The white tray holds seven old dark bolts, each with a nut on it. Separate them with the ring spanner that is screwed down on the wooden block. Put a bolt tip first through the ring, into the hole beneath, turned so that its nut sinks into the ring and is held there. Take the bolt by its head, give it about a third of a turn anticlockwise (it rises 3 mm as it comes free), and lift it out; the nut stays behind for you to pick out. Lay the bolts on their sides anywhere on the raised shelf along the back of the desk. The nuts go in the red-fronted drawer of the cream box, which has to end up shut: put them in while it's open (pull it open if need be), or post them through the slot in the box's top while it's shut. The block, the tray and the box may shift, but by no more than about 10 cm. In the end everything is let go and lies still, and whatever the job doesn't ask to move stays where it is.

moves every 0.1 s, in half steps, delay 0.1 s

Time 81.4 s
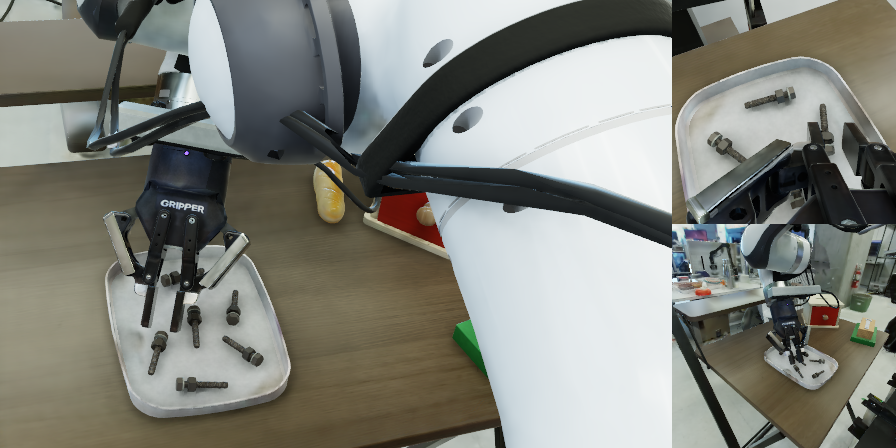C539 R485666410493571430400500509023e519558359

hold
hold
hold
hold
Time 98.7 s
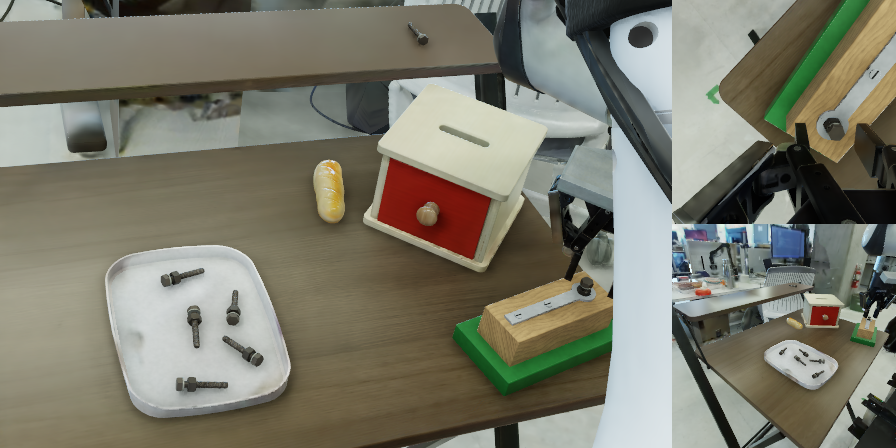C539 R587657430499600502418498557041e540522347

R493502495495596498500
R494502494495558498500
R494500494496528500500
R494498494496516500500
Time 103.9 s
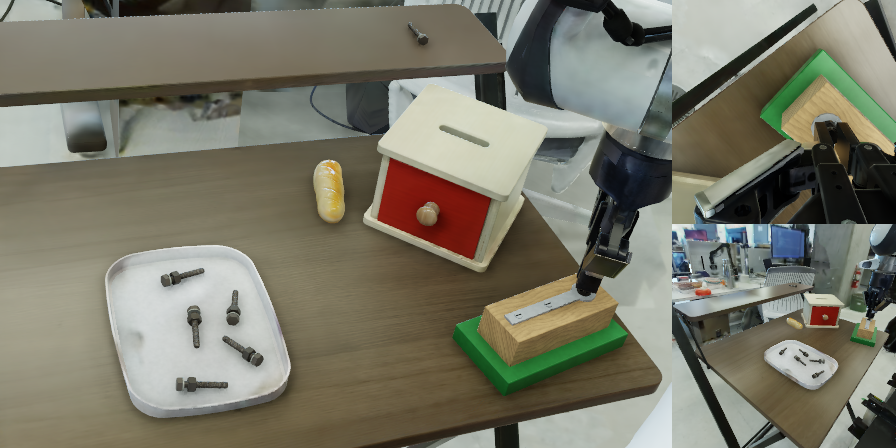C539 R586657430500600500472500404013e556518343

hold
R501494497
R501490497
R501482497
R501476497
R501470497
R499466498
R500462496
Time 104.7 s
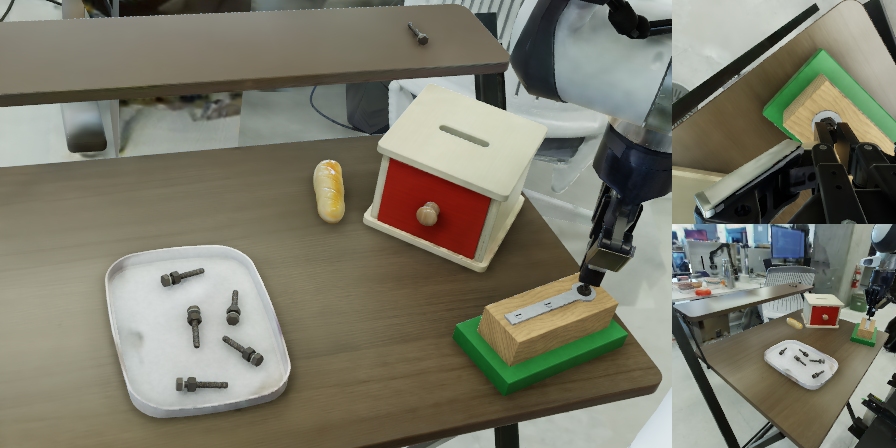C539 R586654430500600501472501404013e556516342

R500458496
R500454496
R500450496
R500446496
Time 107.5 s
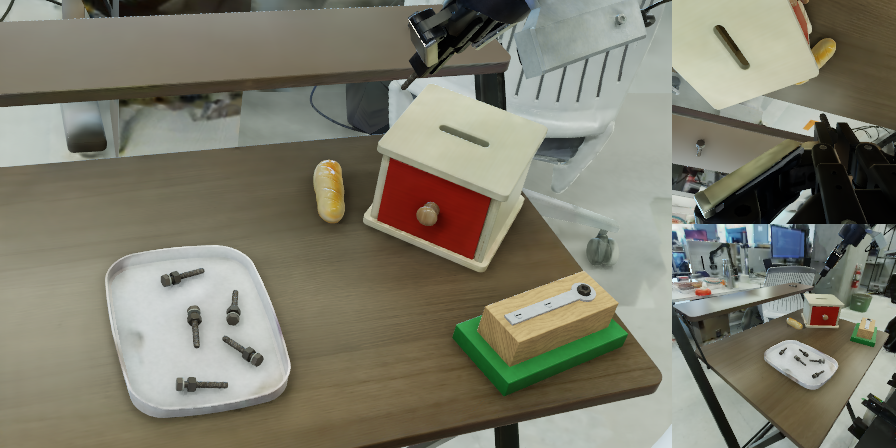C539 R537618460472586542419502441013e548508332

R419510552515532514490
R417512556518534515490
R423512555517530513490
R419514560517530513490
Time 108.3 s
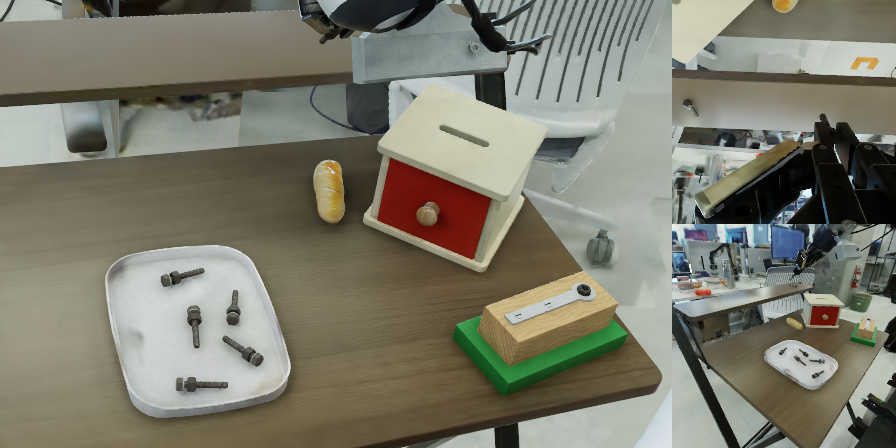C539 R516618470479574564406503466013e542514339

R441524566515522510490
R442530567515522510490
R444534571516524512490
R430538576518528511490
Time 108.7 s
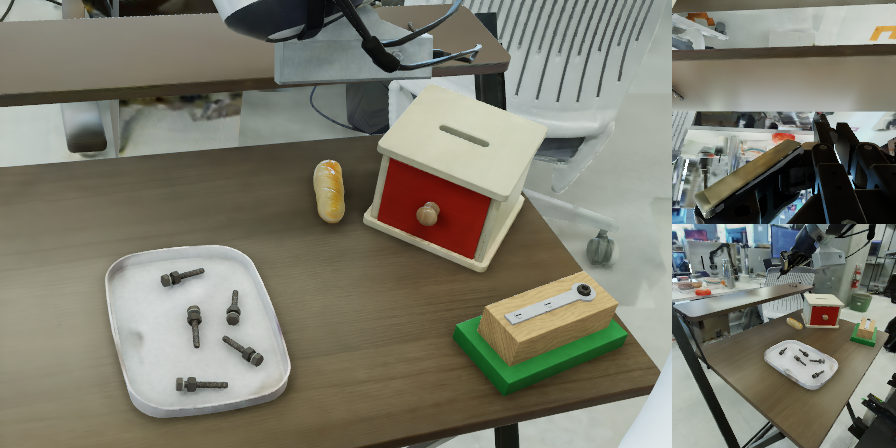C539 R506618476485567573403503477012e540522347

R420546577520530512490
R433546568517524509490
R434552562516522507490e407608539
R441554558516520507490e397608526
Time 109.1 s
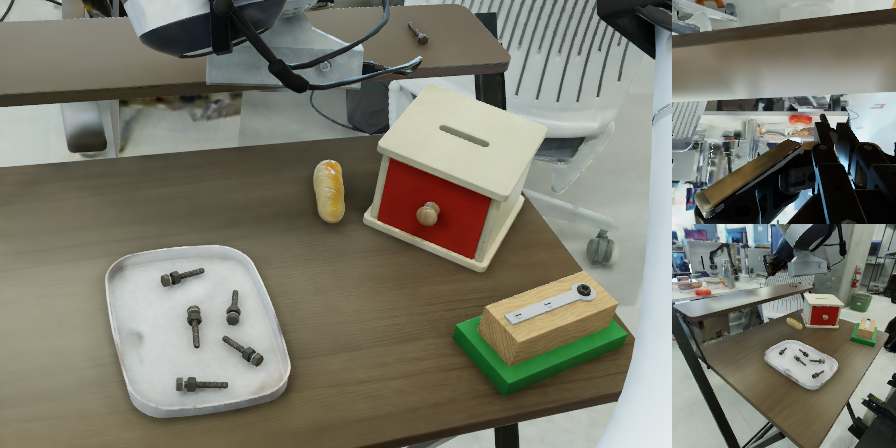C539 R497620483492560579401502488012e534533354

R458542551512516505490
R460544543514514504490
R468546537511514503490
R478542531509512504490e436570504
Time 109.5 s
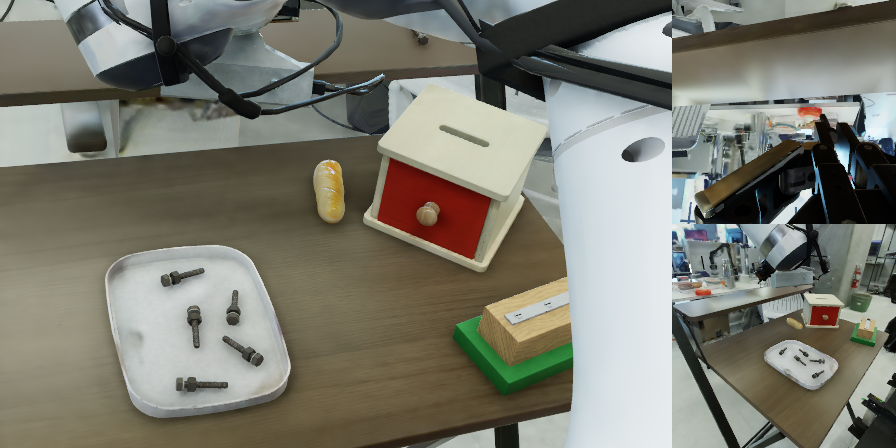C539 R491625487497556583400501495012e524542356

R485546527506508503490e443560500
R486546520504506503490
R480544514
R477542513
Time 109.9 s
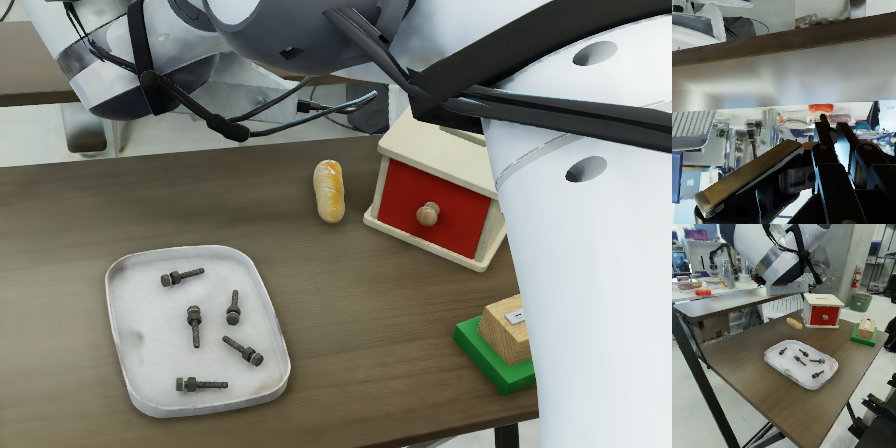C539 R491630489501553585400502500012e519548356

R480536514
R482536513e465528495
R480536514e463528491
R476540511
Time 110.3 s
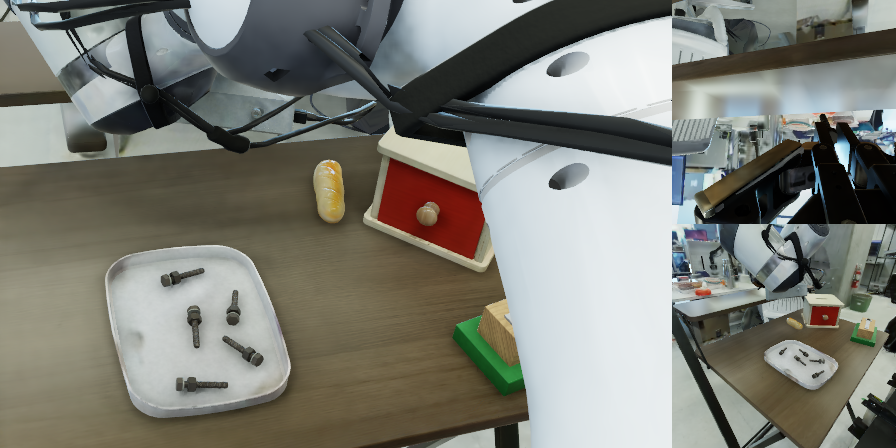C539 R492632490502553585400502501012e517550356

R473536506
R472530504499494503490
R476524507499494503490e478516494
R478522506e478514494
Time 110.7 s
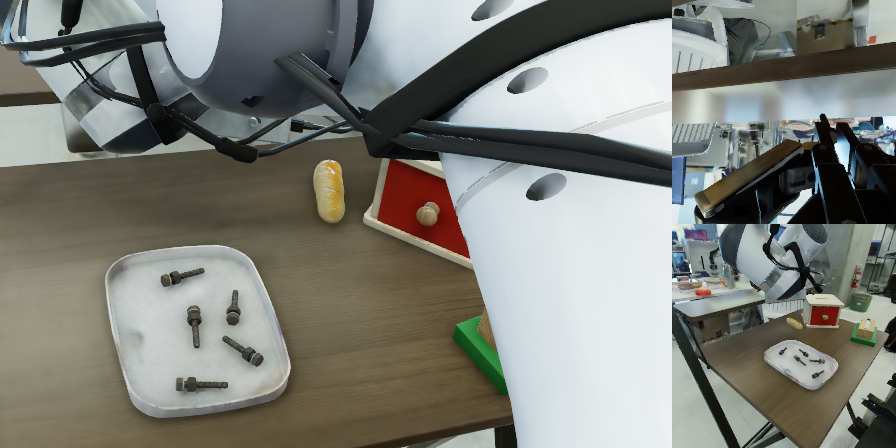C539 R491634490502552585400501501012e515552356

R480524502
R477526499495496503490
R480520497
R487512501
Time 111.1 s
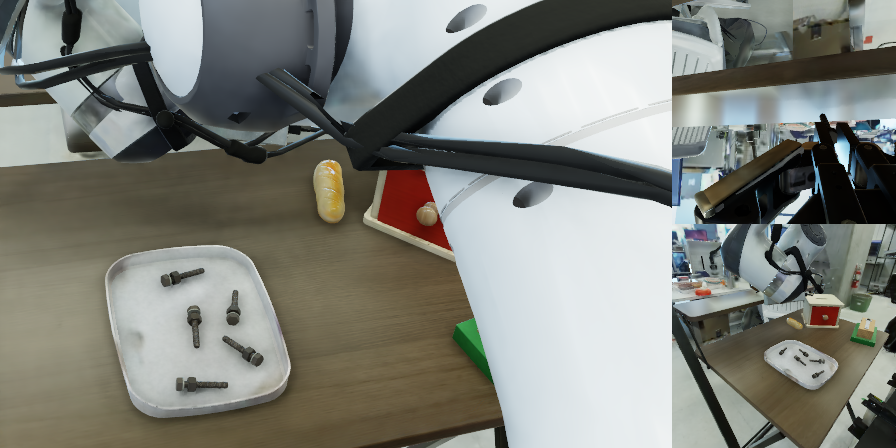C539 R490636491500553585400501500012e513552355

R492508502
R497508502
R501508502
R501508502
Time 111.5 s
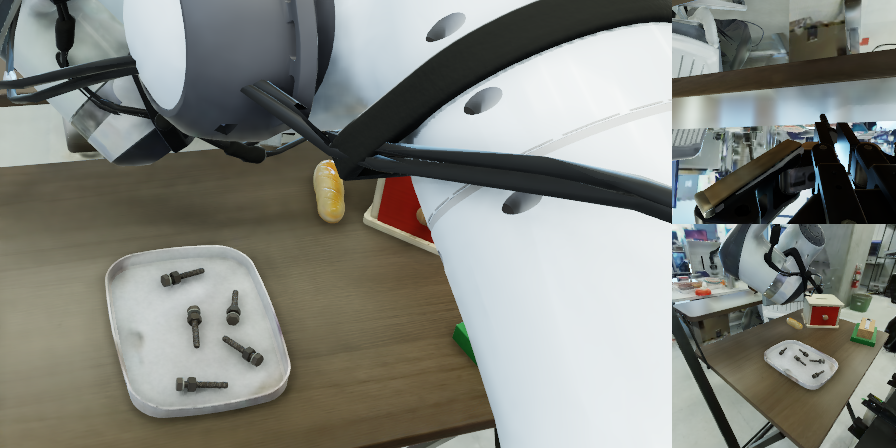C539 R489636491500553585400501499012e512553354

R500508500
R502508499
R502506499
R501506497
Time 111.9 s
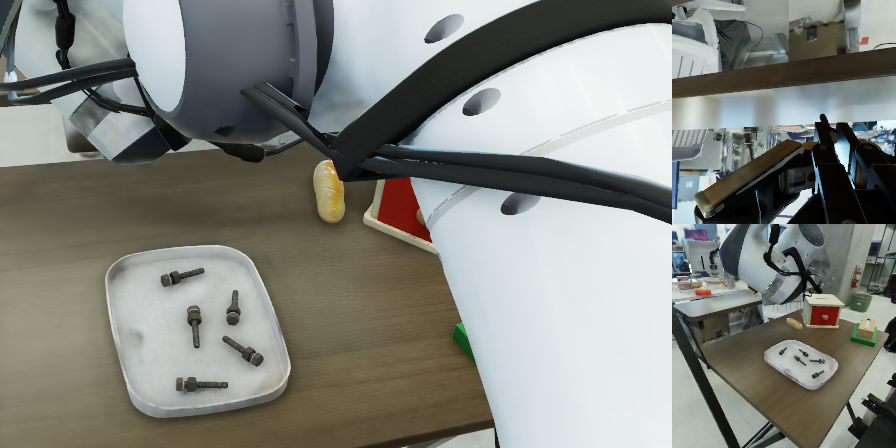C539 R489636491500553585400500500012e512553355

R501506497
R501506497
R501506497
R501506497499498498514
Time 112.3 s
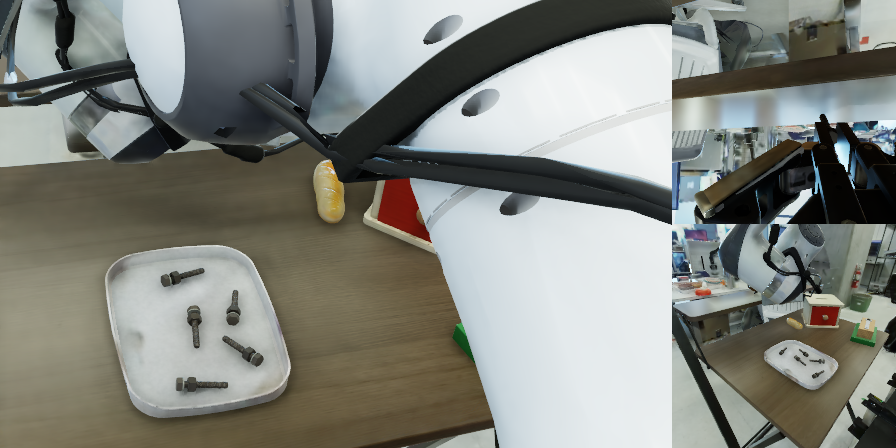C539 R489636491500553585400499500012e512553355

R501506497499500498511
R501506497499500498511
R503490501
R498462501
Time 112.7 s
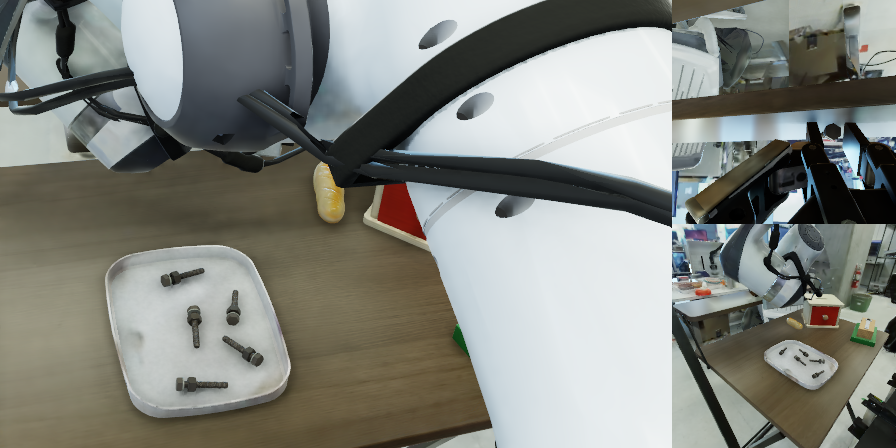C539 R489639490500555584400500500024e512554355

R500446496
R508426486500500500500
R518406474498500501500e496402461
R541404459491500500500e510376453
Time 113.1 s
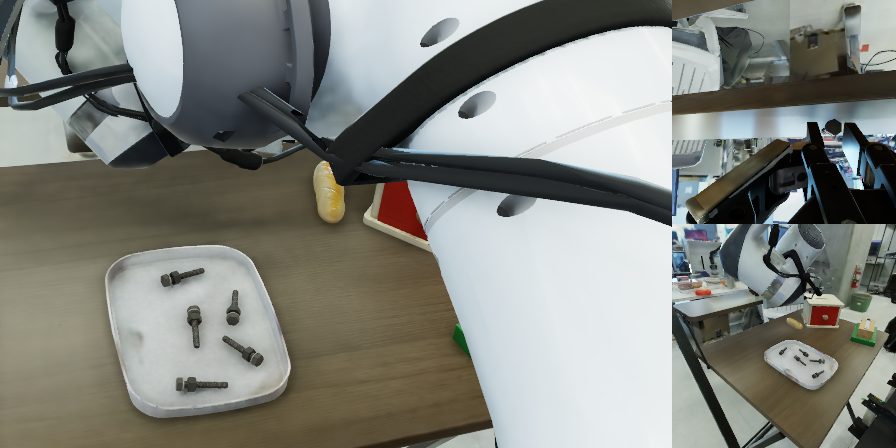C539 R489638490500555584400501499024e512552354

R562412442485500502500
R573426434483502503500
R583440428479502503500
R588452425477502504500
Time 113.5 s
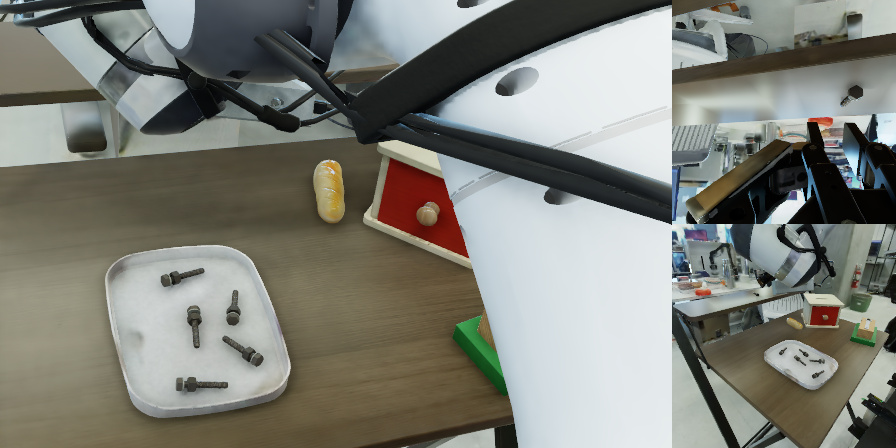C539 R496630486500560580400501499024e514540350

R591456421476500502500
R567458435484498500500
R563460437484498500500
R562464435482498501500
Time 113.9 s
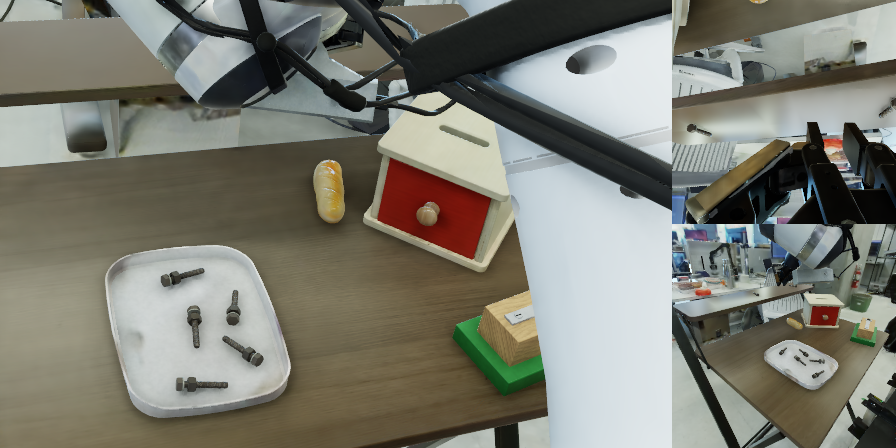C539 R509629479500568573400500500024e518529346

R573466434479498500500
R580466430478500501500
R575466433480500502500
R575470433479502503500e525434447
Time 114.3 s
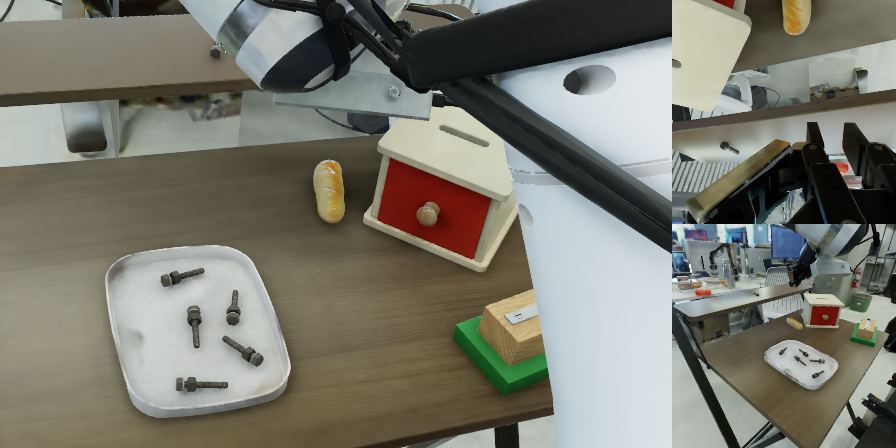C539 R520628472500576565400501498024e518523340

R575476433478502501500
R578478431476502502500
R556476445483502503500
R553476447483500503500
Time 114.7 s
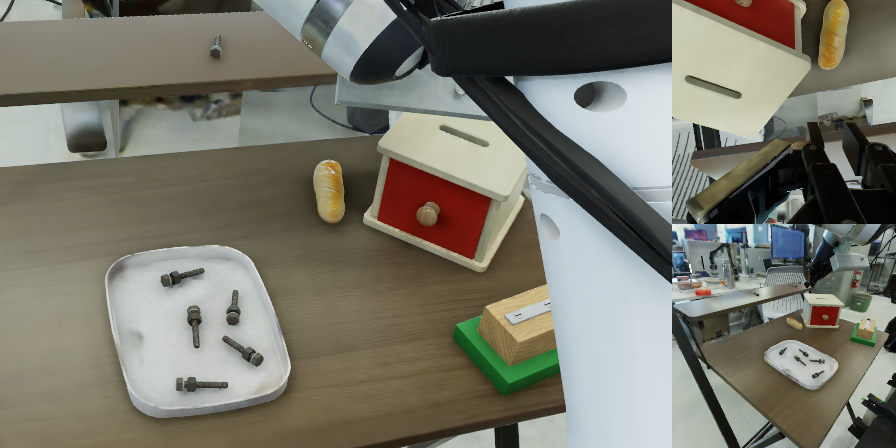C539 R532629465500584555400501498024e520518336

R555480446483500503500
R567482444478500501500
R552478454485502502500
R555480455485502502500
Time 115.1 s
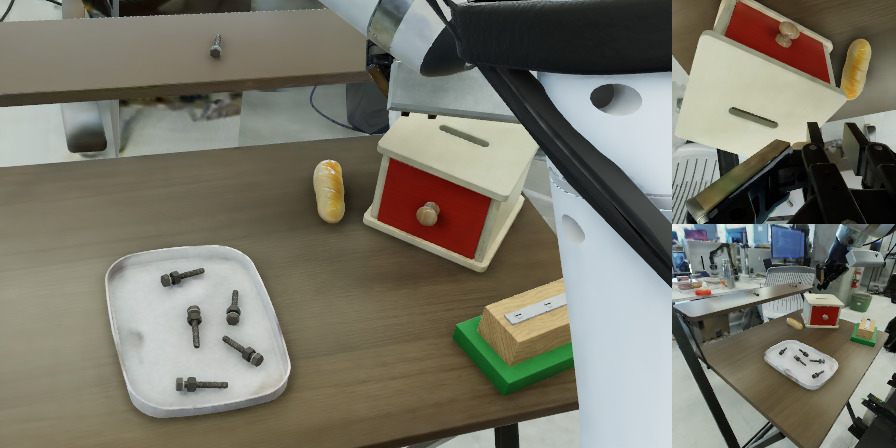C539 R544631457500590544400501498024e523514334

R557484454482502501500
R566488449479502500500
R554484461487502501500
R556486461487502501500
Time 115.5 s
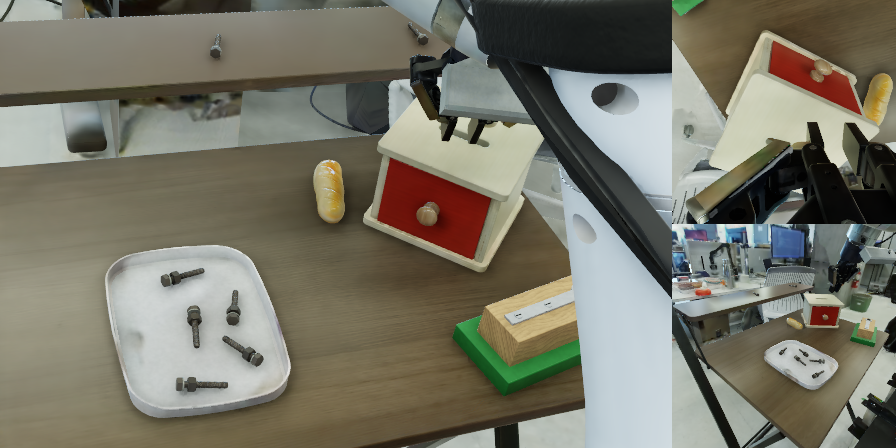C539 R553633451500594534400501498024e525513334

R560490459485500502500
R572494457479500500500
R560488468487500501500
R564492471486500499500e538488499
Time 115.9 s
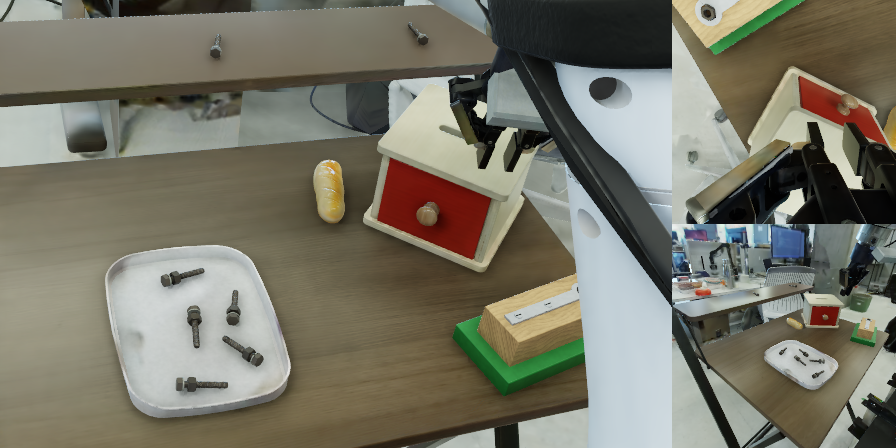C539 R561635445499597525400500498024e527513334

R567498472486498499500
R574504468483498498500
R557496484490500499500
R559504487490498499500
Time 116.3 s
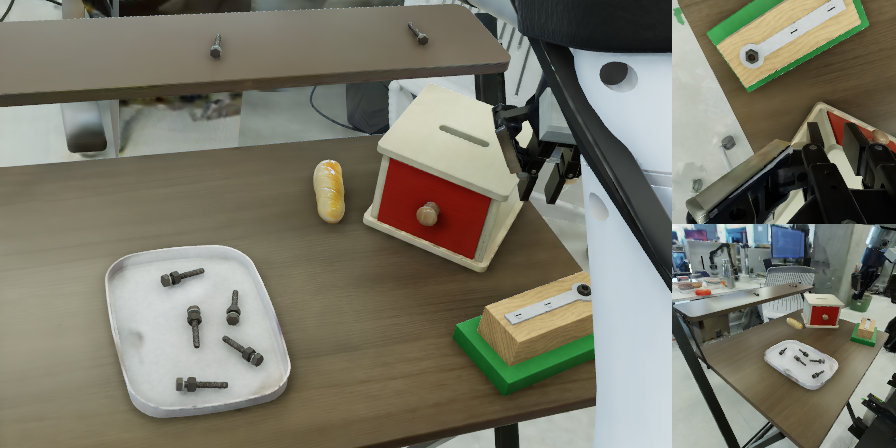C539 R572639437499599514400499499024e531513336

R562514488489498497500
R562520488486498496500
R563532490486498496500
R555536496488498495500
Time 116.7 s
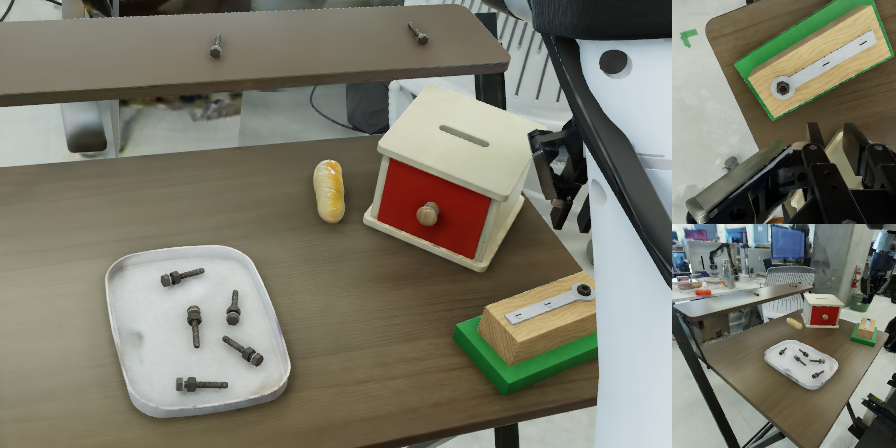C539 R578642432498600507400498499024e534515339

R548536503490496494500
R535534510494496494500
R523528517497498495500
R516522521
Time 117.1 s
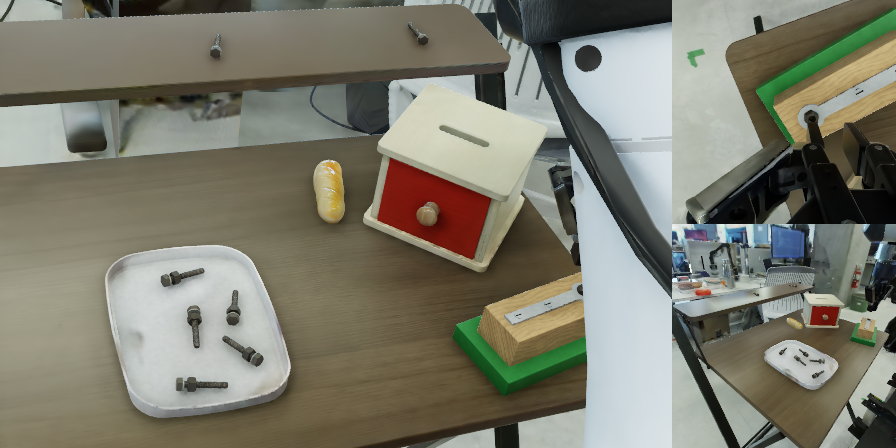C539 R584650429498600500400498498024e535519343

R513514523501498497500
R511506524
R509502525
R508502526
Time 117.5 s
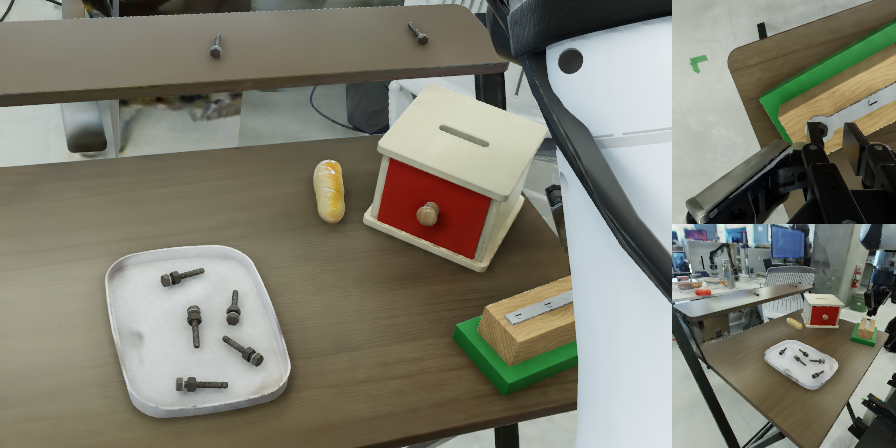C539 R585654429500600498400499498024e535522346

R507504524
R507506524
R508500526506500499500
R508496526506500499500
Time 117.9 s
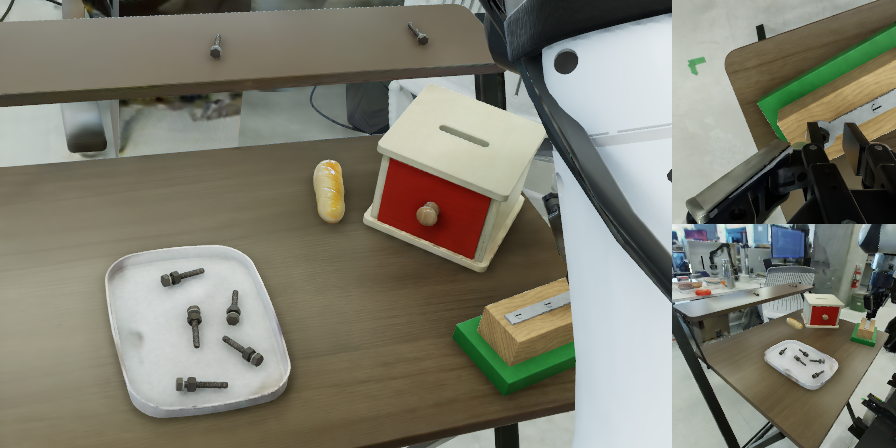C539 R585657428499600497400499497024e535523347

R509490527508500498500
R509488527508500498500
R508486526508500498500
R508486526508500498500
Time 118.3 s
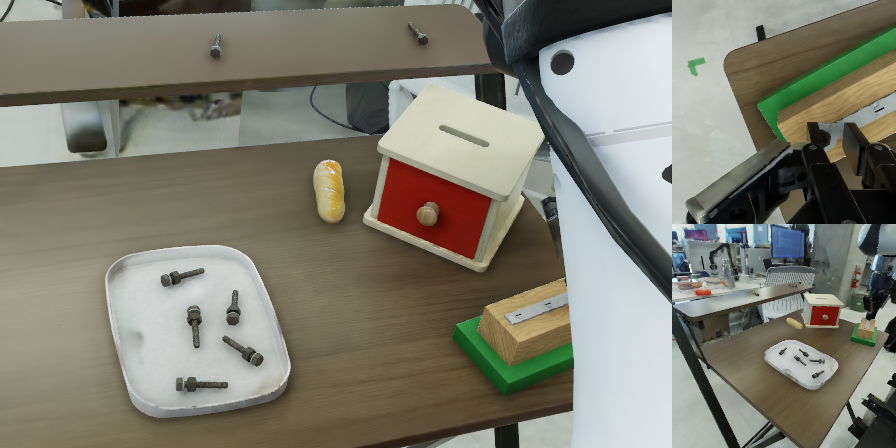C539 R585657429499600497400499497024e535524348

R508488523506500499500
R506490515
R504494507
R501496502
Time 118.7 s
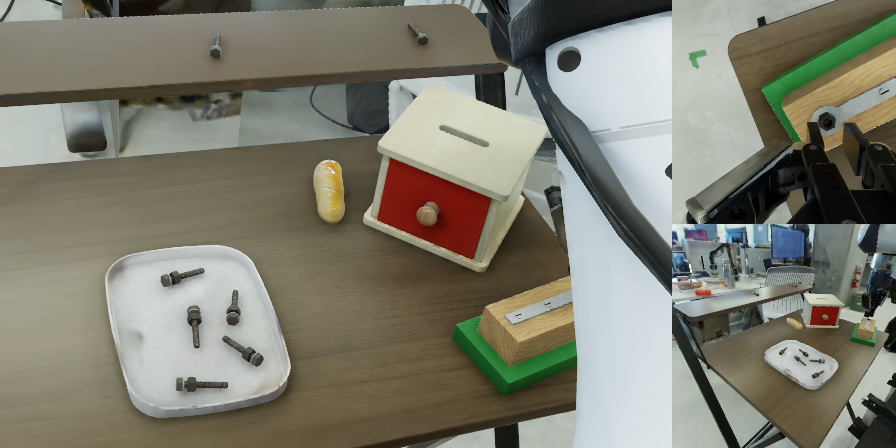C539 R586656432499600500400499498024e536524348

hold
R498498497
R498498497
R500496496
R500496496
R500496496
R500498496
R499498494
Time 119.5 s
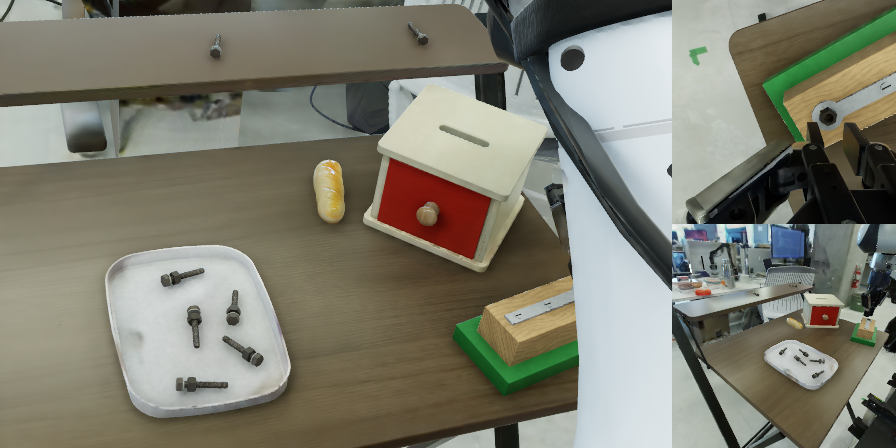C539 R586656432500600500400500497024e536524348

R499500494
R499500494
R500500496
hold
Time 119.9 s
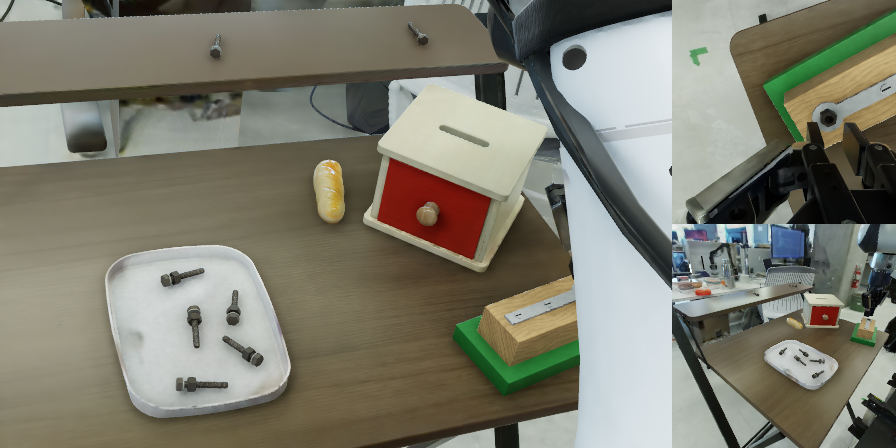C539 R586656432500600500400500497024e536524348

hold
R499504498
R500508500
R500510500
R501512502
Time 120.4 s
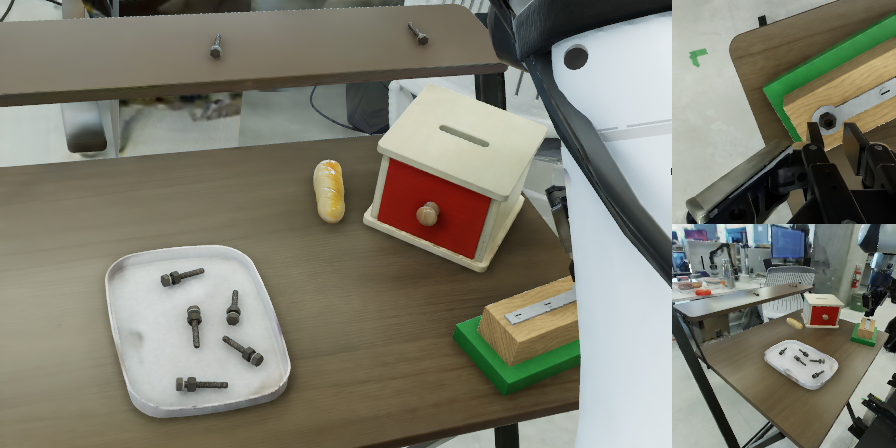C539 R586656431499600499400499497024e536524348

R502516503
R503518505
R506518506
R506520506
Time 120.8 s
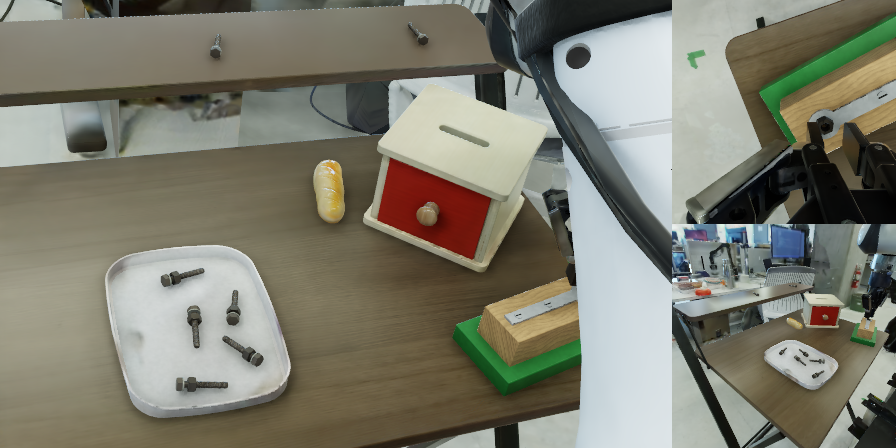C539 R585657431499600499400499497024e536524348

R507518508
R507518508
R507516508
R507514508
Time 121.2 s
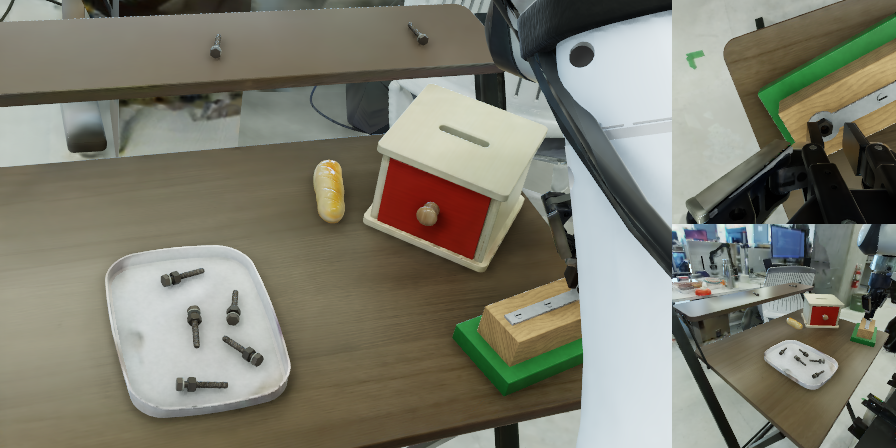C539 R585657431499600499400499497024e537524348

R507514508
R508514509
R507514508
R505512509
R503506510
R501502511
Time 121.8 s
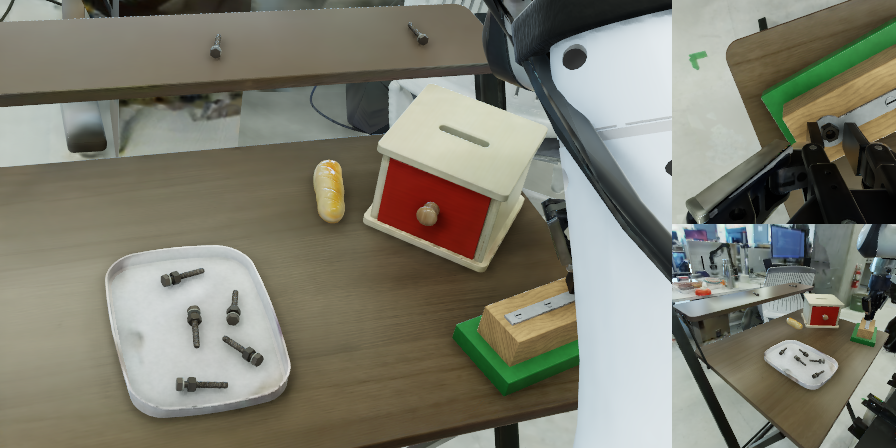C539 R586659430500600499400500498024e536525349

R500500509
hold
hold
hold
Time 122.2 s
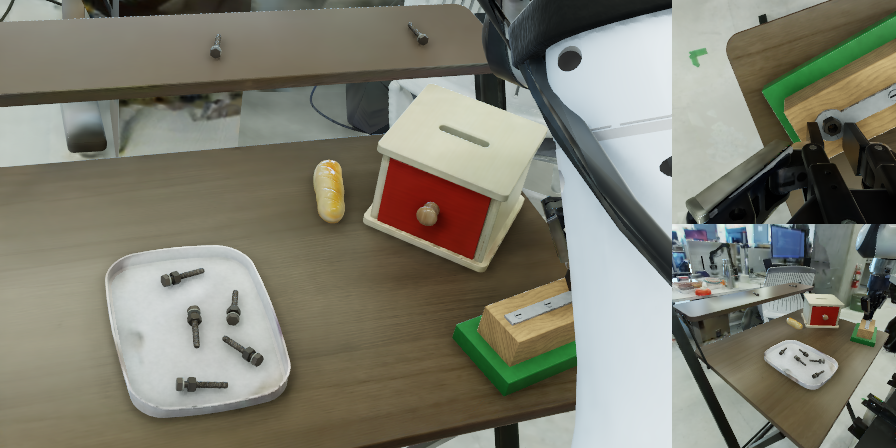C539 R586659432500600500400500498024e536526349

hold
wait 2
R498500497500500500477
R498500497500500500477
R500500496500500500480
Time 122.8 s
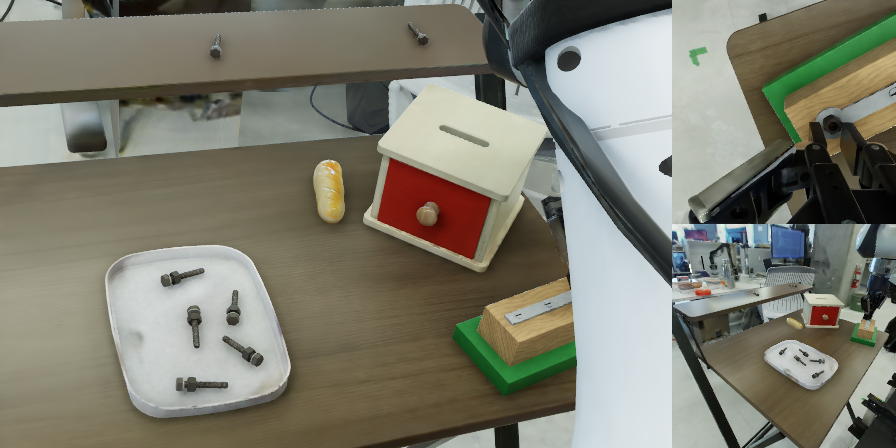C539 R586659432500600500400500497012e536526349

R500500496499500498489
R500500496499500498489
R500500496499500498489
R500488496
R500476496
R498450501499506498490
R494424506499512498490
R479402528500526500490
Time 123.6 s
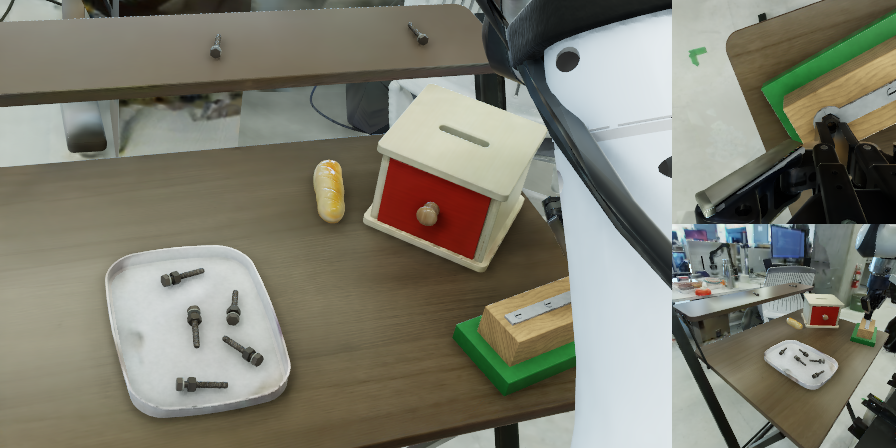C539 R587657432500600500400500499011e535525348

R459388549498538501490
R444400559503542501490
R441416566503544498490
R455444546503534498490
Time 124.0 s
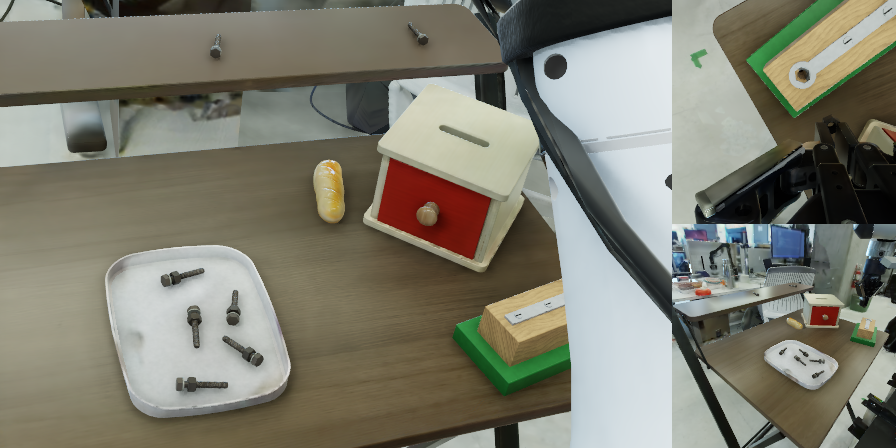C539 R582645440499600503401499515011e533522346

R464458539512530493490
R473466538522530490490
R472468544533530486490
R466470545540528485490
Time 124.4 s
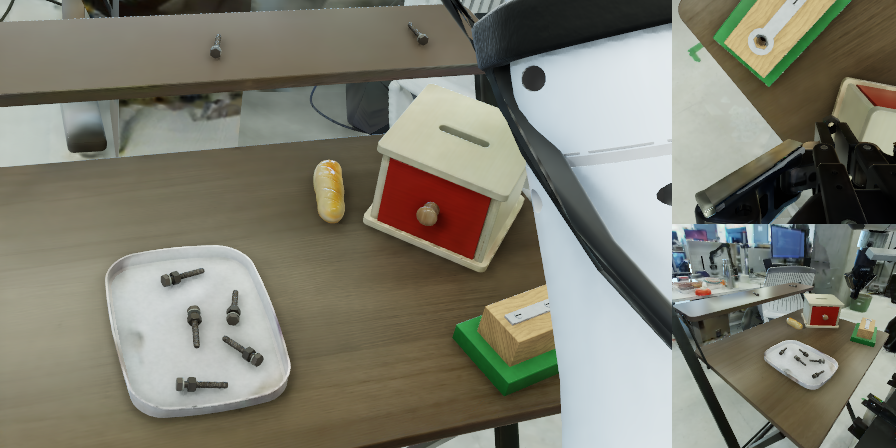C539 R576639448503599511404500529011e529522345

R462472538541526484490e456484467
R462472535543526483490e456488470
R464472534545520482490
R463474537546514481490
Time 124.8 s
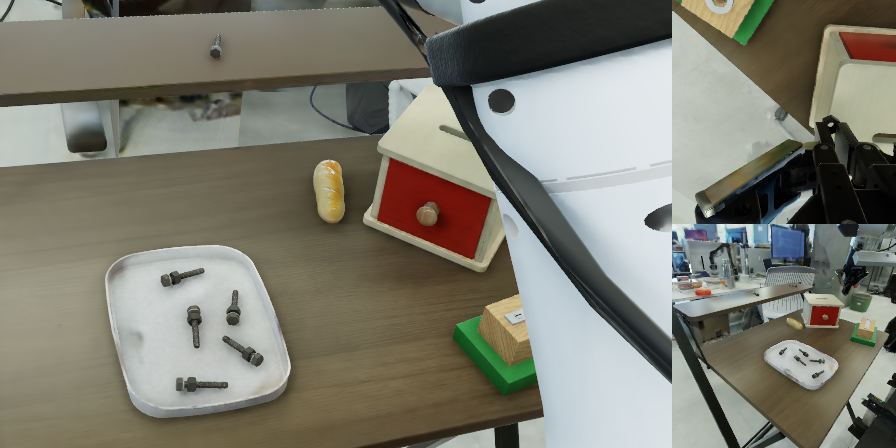C539 R571636458516593533409501541011e522522342

R463478539546510481490
R462482542546506481490
R462486547547506478490
R462488551547504478490
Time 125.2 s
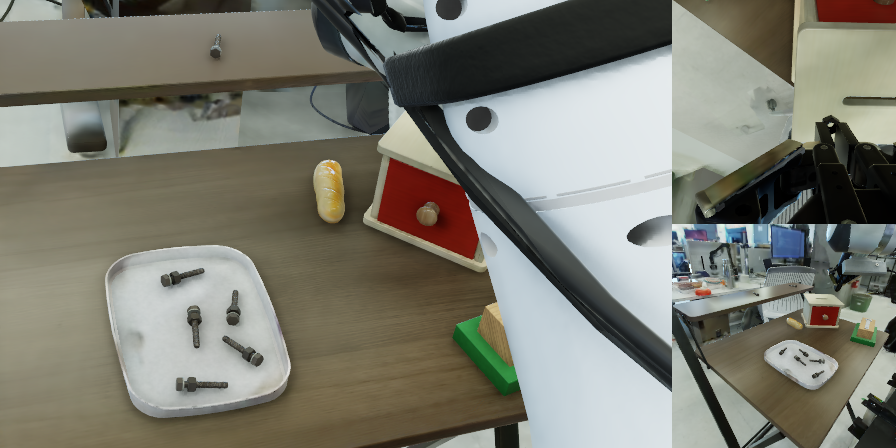C539 R566633464525582551410501543011e518524342

R465496552544504480490
R469502552539502483490
R477502549532502487490
R488508544526502492490
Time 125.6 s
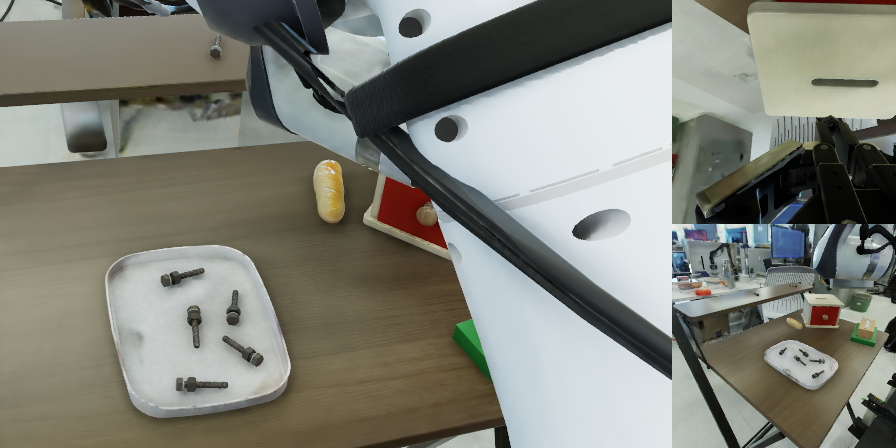C539 R560634469534567566410502544011e514531345

R493510536520502495490
R495512528517502497490
R495506524512502500490
R493506520510500501490
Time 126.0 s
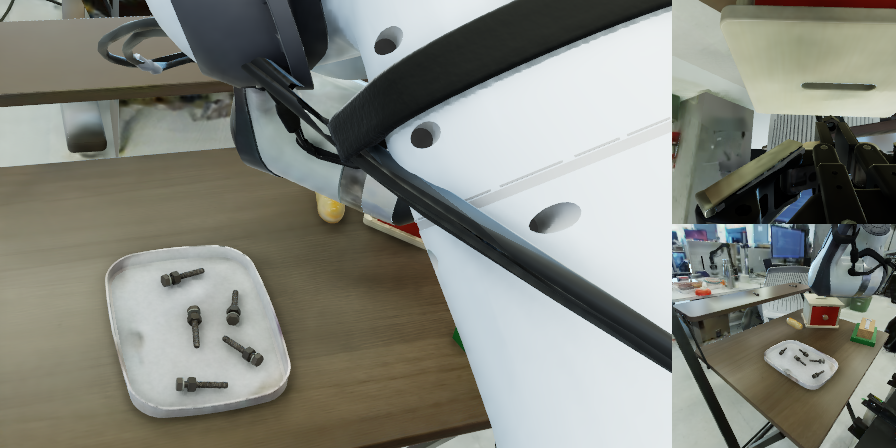C539 R559637472537560571411502545011e513538349

R492504518507500501490
R493506516505500502490e494518506
R492508514
R493504513
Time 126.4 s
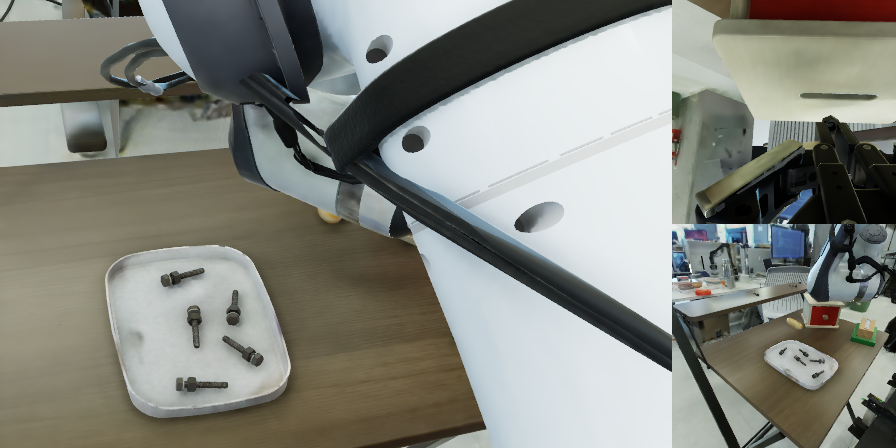C539 R559639473538559572411502545011e513540350

R493498513
R493492513
R493488513
R493486513
